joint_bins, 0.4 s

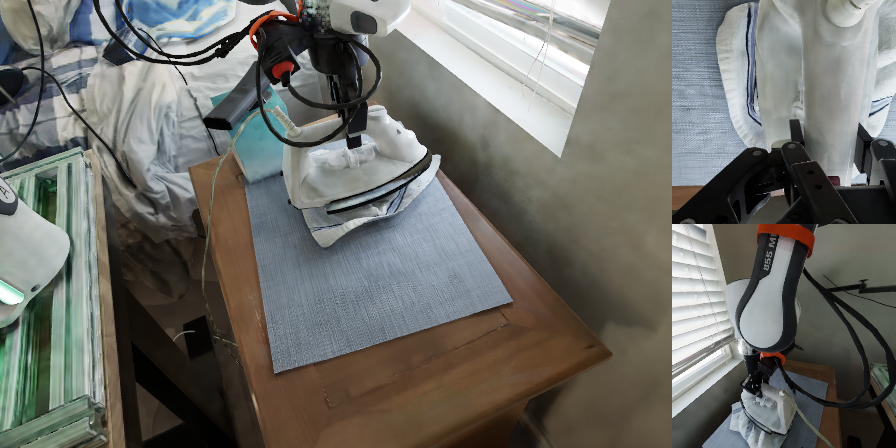R joints -6 20 5 -140 -7 160 17, 478 8 139, 0 1 -100, 18 98 1, 35. Camera 285 -491 534, 18 65 -74, 90 -41 -14

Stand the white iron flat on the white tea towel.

130 135 126 129 127 133 129 0
